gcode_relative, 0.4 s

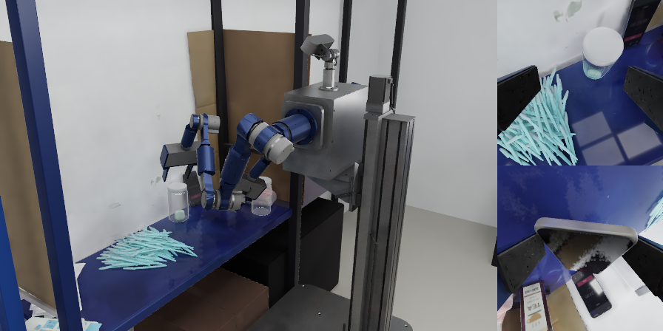R 394 66 82, 57 17 -80, 38 81 45, 81. L 530 212 232, 52 -18 -84, -40 -91 -6, 86. Camera -718 1445 906, 55 -76 -34, -81 -59 0

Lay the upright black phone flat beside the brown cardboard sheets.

T1 G91 G1 X-43.6 Y1.3 Z-32.7 A-18.1 B-3.3 C23.0 S39.7
